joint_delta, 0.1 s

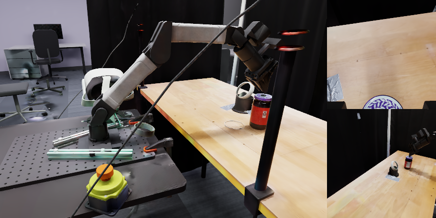R joints -6 136 133 -40 0 0, 603 -67 157, 73 -8 -68, -11 -99 0, 25. Camera 8 -718 398, 28 89 -37, 95 -30 0

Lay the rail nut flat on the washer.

R499420431518499500501
